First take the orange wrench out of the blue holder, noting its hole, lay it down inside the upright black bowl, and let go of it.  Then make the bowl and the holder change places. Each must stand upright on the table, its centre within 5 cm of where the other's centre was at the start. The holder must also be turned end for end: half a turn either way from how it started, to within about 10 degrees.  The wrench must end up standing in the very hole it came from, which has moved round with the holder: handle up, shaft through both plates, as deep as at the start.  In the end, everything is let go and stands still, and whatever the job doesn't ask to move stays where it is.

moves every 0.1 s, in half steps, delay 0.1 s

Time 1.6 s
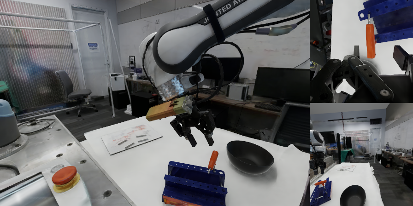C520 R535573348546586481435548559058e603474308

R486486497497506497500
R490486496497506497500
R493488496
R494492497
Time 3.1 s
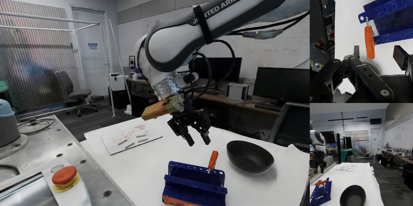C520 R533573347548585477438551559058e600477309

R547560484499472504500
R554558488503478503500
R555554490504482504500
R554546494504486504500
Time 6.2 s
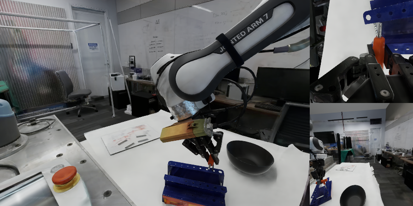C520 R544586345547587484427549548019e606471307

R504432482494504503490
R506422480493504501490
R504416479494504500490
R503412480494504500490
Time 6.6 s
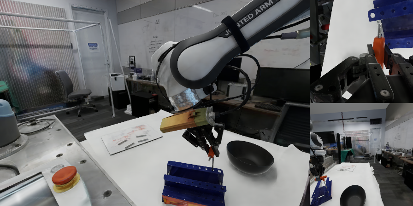C520 R544579345546588484426547548019e609468305

R501410479493504501490
R500420480493504501490
R501428482492504500490
R501450482493504499490
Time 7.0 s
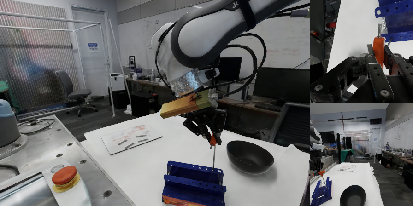C520 R543569345545588485426547549019e611465303

R501468482493504499490
R501480482493504499490
R501486482492504500490
R500486483492504500490
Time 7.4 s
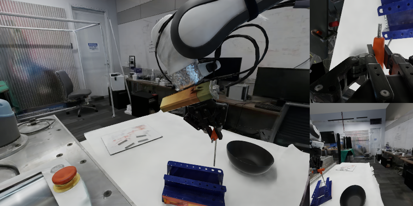C520 R544565344546588484426547549019e612464302

R500486483493504501490
R500486489
R501490493
R503492497
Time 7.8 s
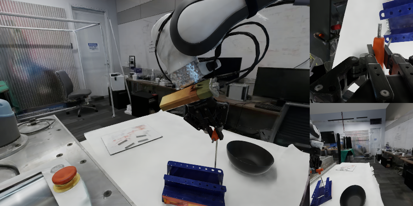C520 R543564342545587481427548548019e612464302

hold
hold
hold
hold
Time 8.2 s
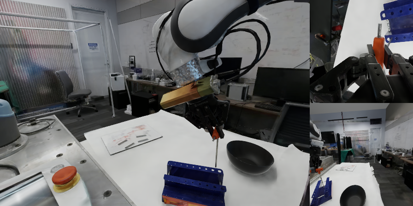C520 R544563342545587481427548549019e613464302

hold
hold
hold
hold
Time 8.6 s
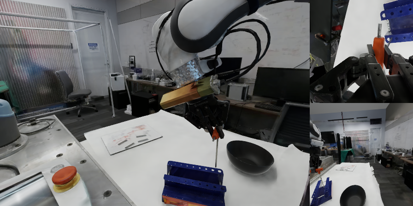C520 R544563342545587481427548548019e612464302

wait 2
R521504507503494506490
R540504514504488513490
R582506531510478527490
R619504545514470540490
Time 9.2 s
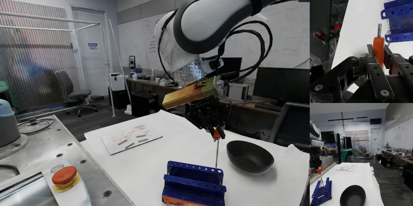C520 R545563343543589482424546546019e615462300

R653504553517462548490
R676502553520460554490
R680508549519458555490
R676516544517458556490
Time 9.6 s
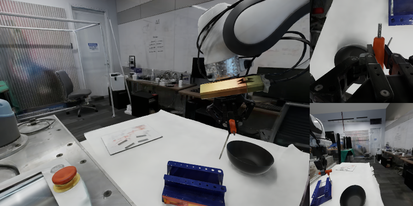C520 R563565354524597493409525534019e633452290

R666526546514460557490
R654532552513460555490
R643540560509460554490
R633544567507462552490
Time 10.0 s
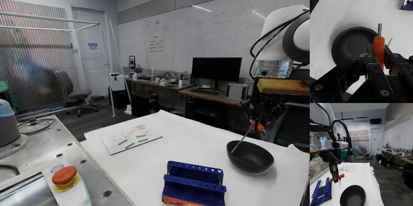C520 R587569363496600499401496516019e651448278

R623550574507462549490
R611552576506464545490
R572540560507472530490
R541558555506476523490
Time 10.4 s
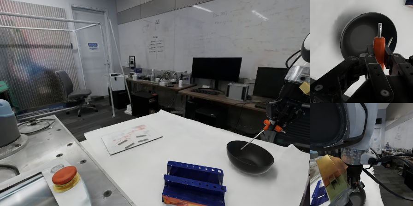C520 R607575372469595497405469499019e658449280

R514574554504478518490
R495596551501478518490
R490612550499480513490
R489610545499482507490
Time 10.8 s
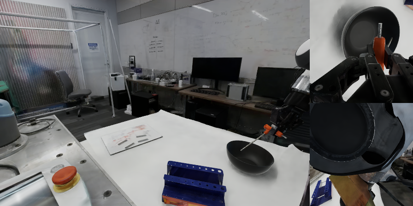C520 R610583376455589495411455490019e653450289

R490600541497484503490
R493582535499488499490
R497564528499492499490
R497542523
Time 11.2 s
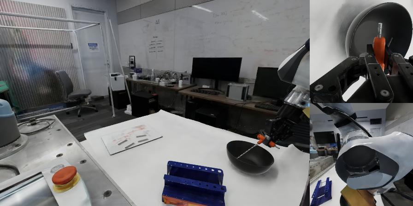C520 R609596379452587491414451485019e641454301

R499526518
R501514516
R500510514
R501508513
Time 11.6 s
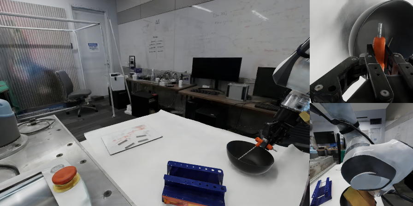C520 R608599380452587490414451484019e637456305

R501510510
R501510510
R501508507
R501506504
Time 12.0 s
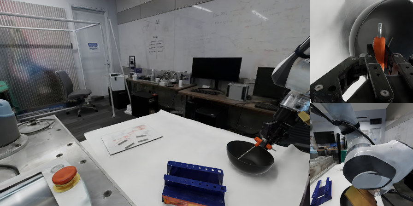C520 R608600381453588490414452484019e637456306

hold
hold
hold
hold
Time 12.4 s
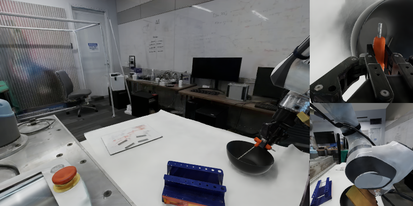C520 R609600382453588490414452484019e636457307

hold
R501496499500500500515
R504492499500500500515
R506490500500500500515
R507486499500500500508
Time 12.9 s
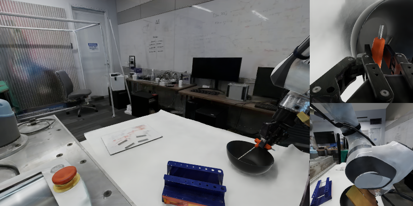C520 R609600382453588490414452484030e636457307

R518462501
R531440503
R507420507501510484508
R479408507503524469508
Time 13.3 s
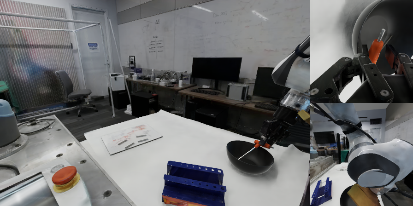C520 R611598383454588490413453483035e638456306

R432430506503532455506
R419454496504528459500
R402484491504530456500
R428502490505526463500
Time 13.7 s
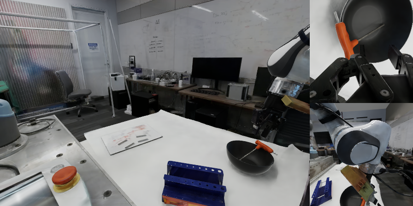C520 R605588386468594494406467493043e641453299

R422510499503530458500
R439512505503526463500
R412516515501532453500
R398520520498536448500
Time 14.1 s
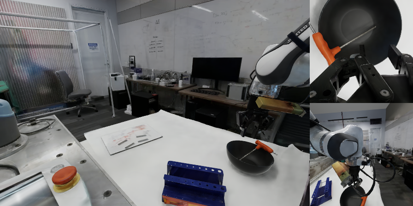C520 R592589384485599497401485506043e636453298

R384522523495538439500
R400520527497532446500
R424520531500524455500
R461514531503516469500
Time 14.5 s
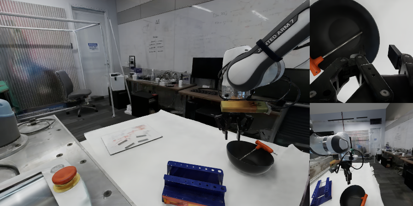C520 R574591383509599493403511524043e621460302

R489506528503510480500
R503496523504506487500
R509488517504502490500
R510486513504502493500
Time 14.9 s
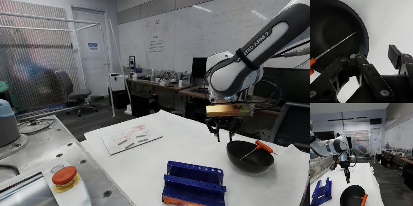C520 R570594385517598492406519528043e612465305

R509486511504502493500
R507488507503502494500
R504492504
hold
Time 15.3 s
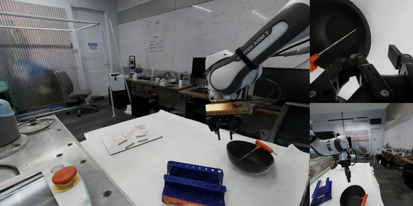C520 R571593387519598493407521529043e612465305

hold
hold
R499502496
hold
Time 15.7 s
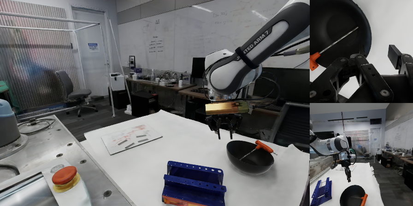C520 R571592387520598493407521529043e612465305

hold
hold
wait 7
R504522499
R508544497
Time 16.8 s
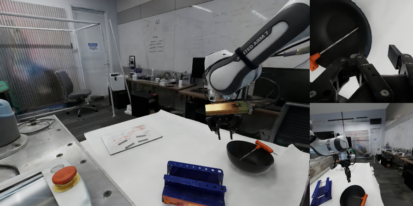C520 R571593387520598493407522529043e612465305

R514570497
R514590500
R511586500
R506576503
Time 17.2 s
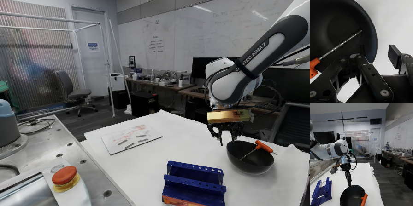C520 R574599386522597493407523529043e610467306

R500564503501498507500
R494542503500498508500
R492524503499498510500
R487512501499500510500
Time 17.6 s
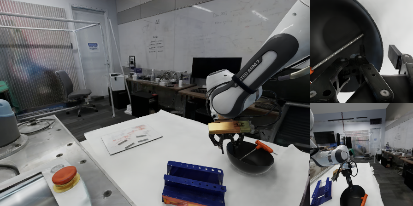C520 R577610386524597494408525529043e606471308

R487504501499500510500
R487504501499500510460
R487504501497500508460
R492502500499500507460
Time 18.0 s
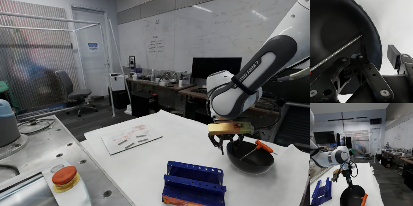C520 R576610386522597494407523530035e606471308

R496500501499498504470
R497500500500498503480
R499498499499500501490
R497498497
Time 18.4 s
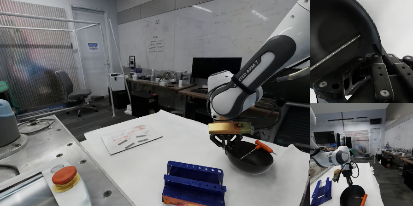C520 R576611386520598494407521529005e607471309

R497498497
R497498497
R497498497
hold
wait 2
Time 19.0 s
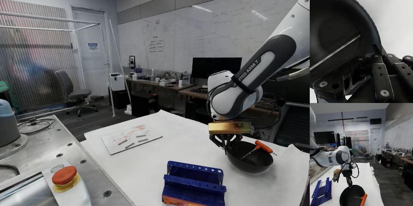C520 R575611386520598494407521529004e607471309

R501476499
R501454499
R501438499
R506426497
R510440499
R514460500
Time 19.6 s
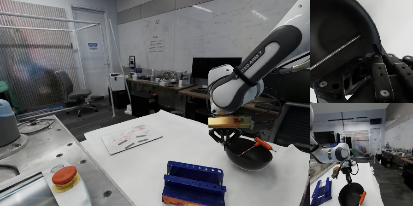C520 R573605386517598493406519529004e609469308

R518478501501498493496
R521490501503498492496
R523494500501498490496
R521492501501498490496
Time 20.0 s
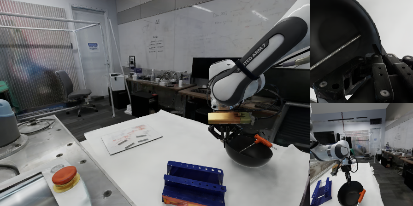C520 R573602386516598493406518530004e611467307

R518492501503498492496
R510492501
R504494499
R500496497
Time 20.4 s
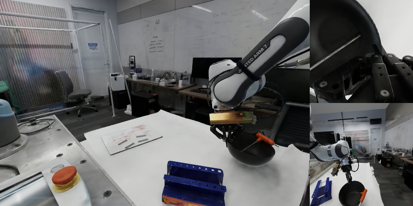C520 R575601386520598494406521528004e611467306

hold
hold
hold
hold
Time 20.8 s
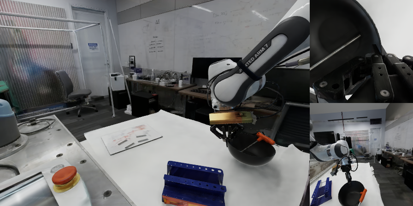C520 R575601386520598494407521529004e611467306

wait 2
R482500510499492501496
R462498519499484501496
R421494540499468501496
R384494557500454500496
R358502576499442499496
R345514588499436499496
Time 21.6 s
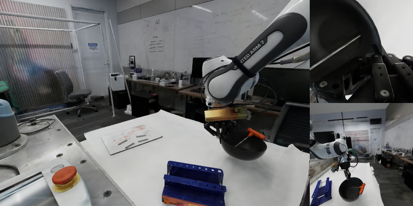C520 R566597389519598497403520516004e609468306

R342530597499432496496
R343542604499430496496
R353552600499434496496
R360560595497438497496
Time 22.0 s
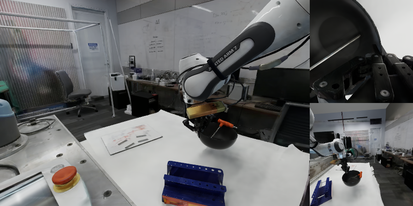C520 R545596398520598505403520484004e600479311

R397576575496454499496
R427588557496468499496
R456586541496482499496
R472576528497488500496
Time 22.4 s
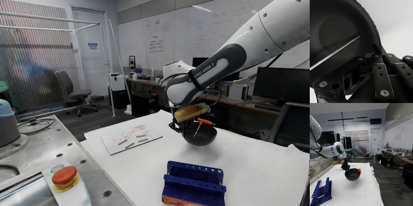C520 R532602406520598508409521465004e594492318

R479554521497492500496
R482536516497492503496
R482524513497494503496
R483520511497494503496
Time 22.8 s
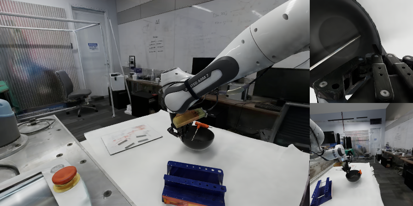C520 R531608408521597509410522463004e592498320

R484522510497494503496
R486524509497494503496
R487522507
R490516507
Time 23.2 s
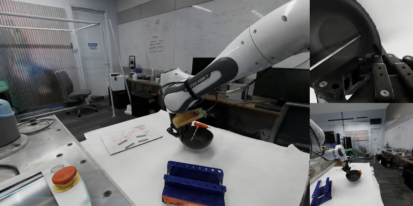C520 R530609409520598508410522462004e592499320

R492506506
R492500503
R494496500
R499498499
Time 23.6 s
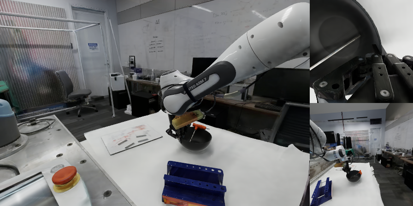C520 R529611410519598508411521461004e592502322

R501498496
R503498497
R503498497
R503498497
R503498497
R503498497
R503498497
R503498497
R501496496499502499532
R501492496499502499532
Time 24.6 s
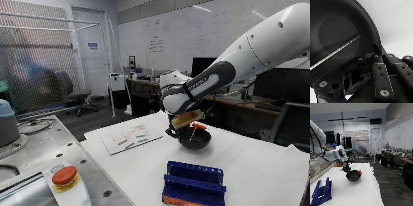C520 R529611410519598508411521460005e592502322

R500488497500500500530
R497484497500500500521
R493464496500500500511
R490444493
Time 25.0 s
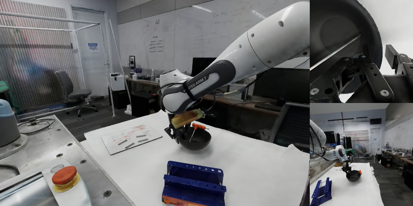C520 R529609410519598508411521461035e592501321

R487416470499490501518
R484398448499480504518
R495410402496460507518
R514430361492442509509
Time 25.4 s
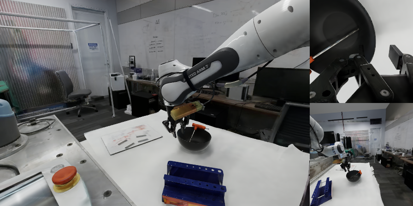C520 R526599408517598508412519456049e593495319

R528450333489430511500
R539462319489424511500
R546466315489422511500
R550464316489422511500
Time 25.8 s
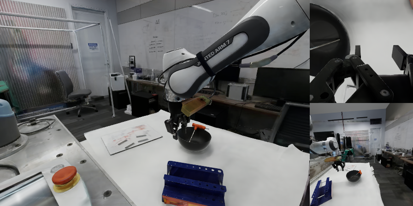C520 R524591391510599506427512433054e599480312

R549466329489426511500
R546468346492432511500
R539474381493446510500
R532482411496460510500
